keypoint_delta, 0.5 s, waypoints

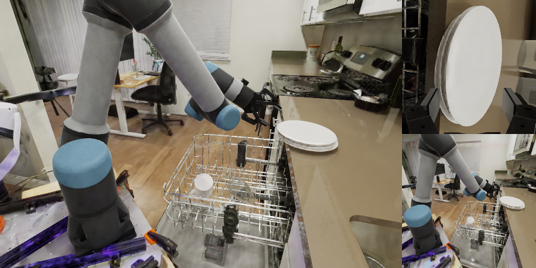R 259 280 730, 84 53 -8, 53 -85 -6, 60. Camera 375, 0 44 90, 100 0 0

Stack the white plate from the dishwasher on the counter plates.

R494477502484522499512480498
